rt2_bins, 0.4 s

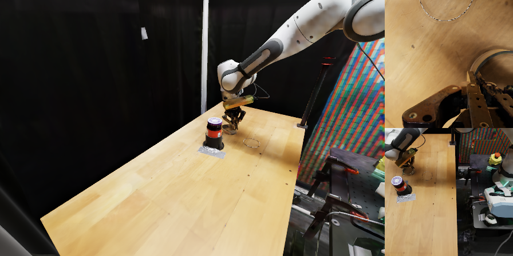R 641 -73 28, -28 -7 -96, 69 68 -25, 4. Camera 347 663 460, 55 -67 -50, -77 -64 0

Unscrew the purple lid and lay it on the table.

0 132 129 146 128 126 126 91
